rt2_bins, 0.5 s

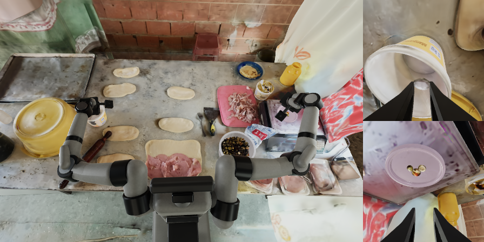R 455 -606 226, 33 -36 -87, 74 67 0, 20. L 526 467 142, 23 12 -97, -96 -12 -24, 18. Camera -133 16 1102, 51 -3 -86, -5 -100 1

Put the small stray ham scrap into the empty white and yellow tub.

0 128 128 128 128 128 128 194 134 142 120 126 132 142 212
